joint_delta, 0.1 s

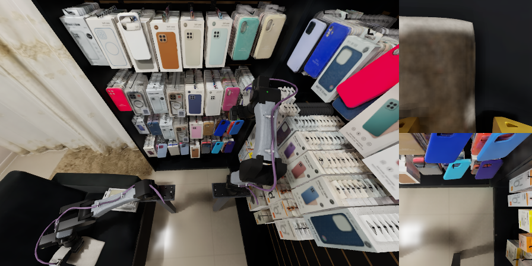R joints -13 77 97 -82 -5 -11, 277 -258 611, 48 -1 -88, 0 -100 1, 93. L joints 108 187 134 -15 -21 -57, -233 728 22, -45 23 -86, 21 97 14, 33. Camera -183 -5 1092, 60 -5 -80, -5 -100 2

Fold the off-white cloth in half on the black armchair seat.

L508439431516526498500
